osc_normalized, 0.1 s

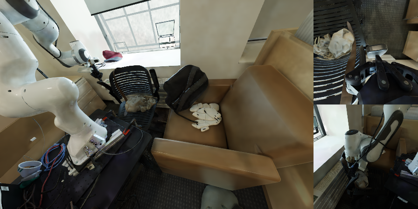R 397 443 104, 2 6 -100, -30 95 5, 0. Camera 15 -549 543, 52 48 -71, 52 -84 -18

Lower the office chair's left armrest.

[-0.055, -0.025, -0.036, 0.004, 0.014, 0.009, 0.99]
